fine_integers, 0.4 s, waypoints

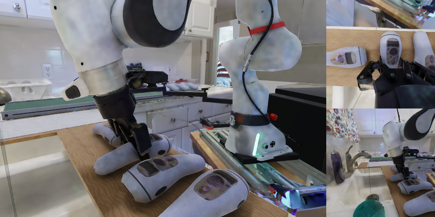R 390 173 34, -30 -16 -94, -47 88 0, 60. Camera 400 591 237, -16 -96 -22, -99 17 0
39006,17316,3354,6834,-27212,1242,5971

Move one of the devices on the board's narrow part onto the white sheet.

38657,17068,3435,6819,-27168,1260,1980
